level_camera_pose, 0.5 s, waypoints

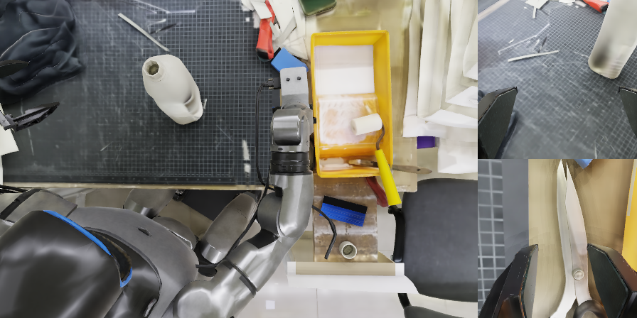R 84 697 110, 7 96 28, 99 -9 6, 37. L -355 492 122, 62 61 49, 63 -2 -78, 82. Camera 698, -5 100 0, 100 5 0
R521674277507596528599491506037 L411623281562561549563498422082

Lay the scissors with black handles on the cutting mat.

R522676276507596527599491506042
